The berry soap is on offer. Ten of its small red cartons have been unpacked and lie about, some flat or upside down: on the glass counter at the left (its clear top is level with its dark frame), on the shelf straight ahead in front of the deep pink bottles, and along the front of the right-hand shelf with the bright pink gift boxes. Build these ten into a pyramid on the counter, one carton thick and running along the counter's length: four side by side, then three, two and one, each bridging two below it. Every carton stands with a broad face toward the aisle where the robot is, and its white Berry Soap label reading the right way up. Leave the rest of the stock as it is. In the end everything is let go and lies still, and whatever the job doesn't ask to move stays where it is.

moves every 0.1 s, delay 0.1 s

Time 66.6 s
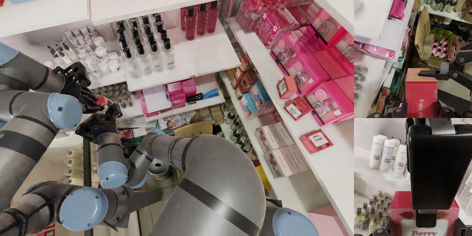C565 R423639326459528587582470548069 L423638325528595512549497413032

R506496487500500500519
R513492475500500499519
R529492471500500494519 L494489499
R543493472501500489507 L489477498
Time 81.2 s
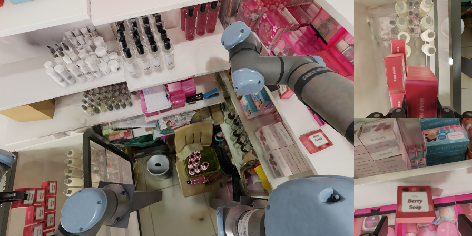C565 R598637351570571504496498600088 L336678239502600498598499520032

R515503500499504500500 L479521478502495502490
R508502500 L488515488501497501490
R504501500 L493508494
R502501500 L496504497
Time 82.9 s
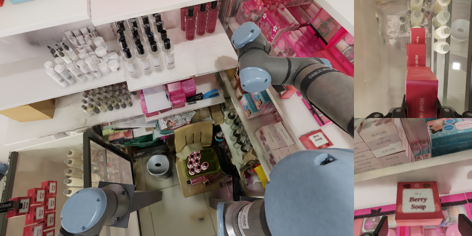C565 R607642351571571500501500600088 L329685231500600500597500526032

R529530497 L501509501
R524524498 L501508500
R519520498 L501506500
R513513499500500500460 L501505500500500500521
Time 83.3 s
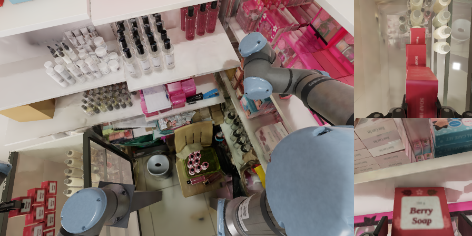C565 R613648350571571500500500600088 L329687232500600500597500526032

R508508499500500500460 L501505500500500500521
R504505499500500500460 L501504500500500500521
R502503500 L501503500500500500521
R500489499500500500460 L502488500500501500520
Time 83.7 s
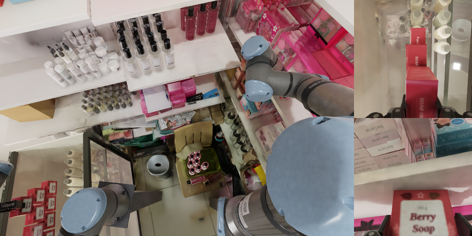C565 R616651350571571500500500600076 L329688232500600500597500526042

R499476499501500500460 L503473501
R486468499504499504460 L512458510501503498508
R474462499509498507460 L519448519502506496508
R448467499517496515490 L535443535504510493508
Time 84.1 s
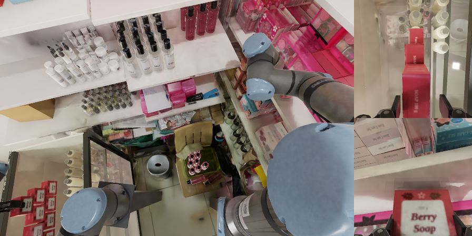C565 R616649350570571500500500600069 L329685232500600500597500526053

R425474498523495522490 L549440548506514490508
R404480497528493528490 L560439558507517489500
R390483496532492533490 L567438564508518488500
R382485495533491536490 L572438566509519487500
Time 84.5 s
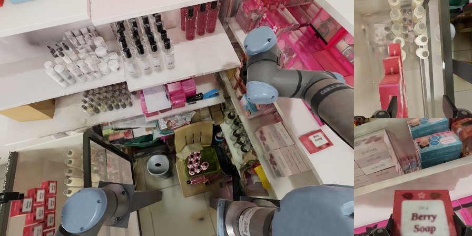C565 R600641349557580516497482598069 L340669243508600504599492515061

R377485494534491538490 L574438567509520487500
R375485493533490539490 L576439567509520487500
R375485492532490540490 L577439567510521487500
R374484490531489541490 L578439566510521487500
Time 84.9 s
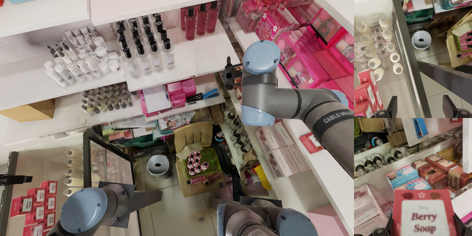C565 R575639349533586540499458591069 L355656257518598509598482500061

R374482488529489541490 L579439565510521487500
R375480486527488542490 L579439564509520487500
R375478484526487543490 L580439564509520487500
R376476482523485544490 L580438563509520488500
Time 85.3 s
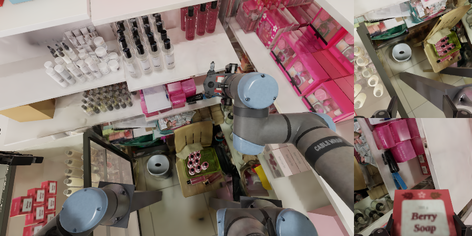C565 R541635346496576565512436576069 L375640276532594513593471479061

R376475479521484545490 L580437562510521488500
R377474476519482545490 L580437561510521488500
R378472473517480545490 L581437561510521488500
R380471470516478546490 L582438560509521488500
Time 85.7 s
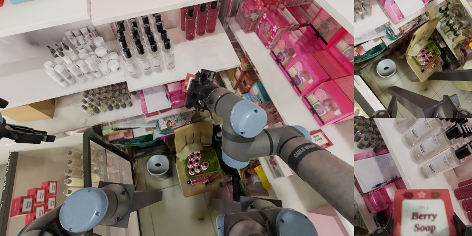C565 R511630343462554575528430566069 L394625292543589514585465461061

R381470468514476546490 L583439559509520488500
R382469465514474547490 L583440558509520488500
R383468463514472547490 L583441558509520488500
R391471462513472545490 L578449553509518490500
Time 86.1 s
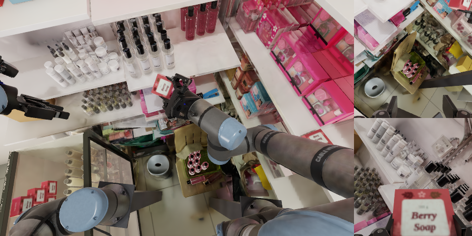C565 R482622336432524570543435563069 L414610306554583512573461444061

R398474462512472543490 L573457547508516491500
R416480466511476536490 L561475536506512494500
R431484470509479531490 L551490526504509495500
R453490479506485521490 L535498517503505497500
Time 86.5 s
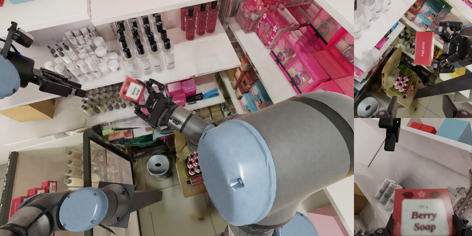C565 R457615329416490554550445567069 L431600318562578510562460432061

R471494486504490514490 L522501510502503498500
R484496492502494507490 L513502505
R492498496501497504490 L506502502
R496498498 L503501501
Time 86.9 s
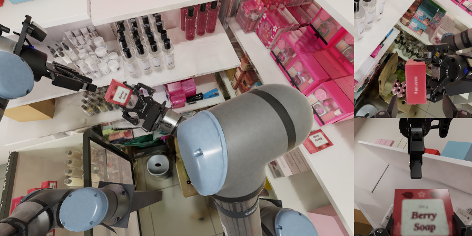C565 R449613325414476545550449570069 L437600321564577509559460430061

R497499499
R498499499
hold
hold
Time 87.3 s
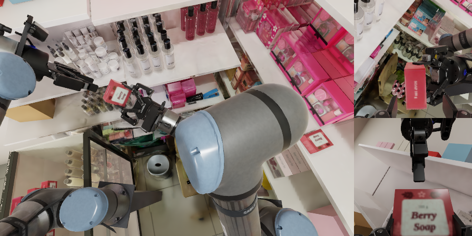C565 R447613324414474543550450570069 L438600322564576509558460429061

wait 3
L507511502
L514521504499499501500
L522531506
L528538506
L527536505
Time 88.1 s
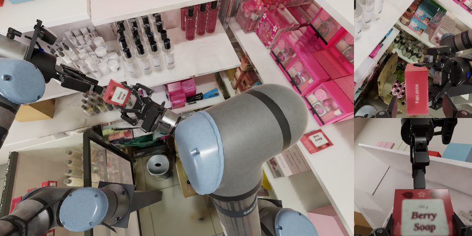C565 R447613324414474543550450570069 L441604322563577509559460430061

L526533504
L521526503
L517521503
L511513502500500500460
